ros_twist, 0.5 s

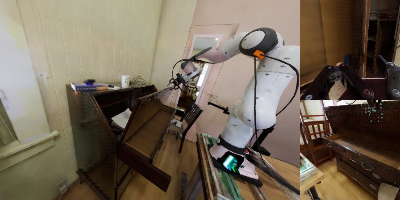R 496 -408 301, 65 -2 -76, 76 -5 65, 60. Camera 348 584 438, 32 -89 -32, -91 -39 16

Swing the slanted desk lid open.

twist: {linear: {x: -0.110, y: 0.005, z: -0.054}, angular: {x: -0.01, y: -0.13, z: 0.01}}
gripper: {position: 0.060}
